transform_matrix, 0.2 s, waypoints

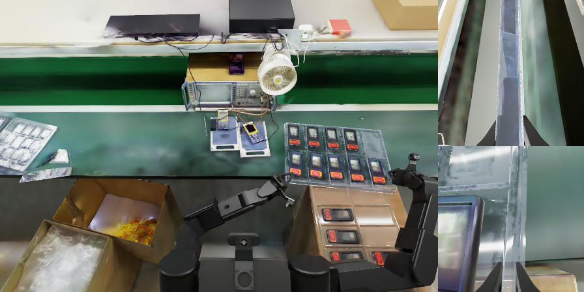R 447 -663 818, 68 11 -73, -5 -98 -20, 10. L 440 -230 803, 59 -81 1, 2 -1 -100, 14. Camera -123 48 1860, 56 3 -83, 2 -100 -3
right matrix: 0.733 -0.051 0.678 0.447 -0.170 -0.979 0.110 -0.663 0.658 -0.196 -0.727 0.818; gripper: 0.010
left matrix: -0.811 0.015 0.585 0.440 -0.585 -0.007 -0.811 -0.230 -0.008 -1.000 0.015 0.803; gripper: 0.014

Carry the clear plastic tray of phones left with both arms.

right matrix: 0.715 -0.066 0.696 0.462 -0.209 -0.970 0.123 -0.656 0.667 -0.234 -0.708 0.831; gripper: 0.000
left matrix: -0.805 0.010 0.593 0.444 -0.593 0.002 -0.805 -0.222 -0.009 -1.000 0.004 0.820; gripper: 0.000
